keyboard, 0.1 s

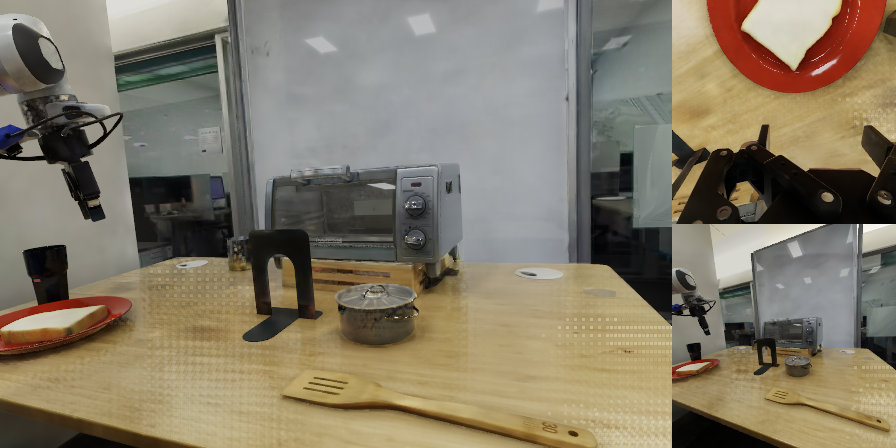R -457 58 745, 16 98 12, -64 1 77, 88. Camera 245, -1 13 99, 100 7 0

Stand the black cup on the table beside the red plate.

> a10 w4
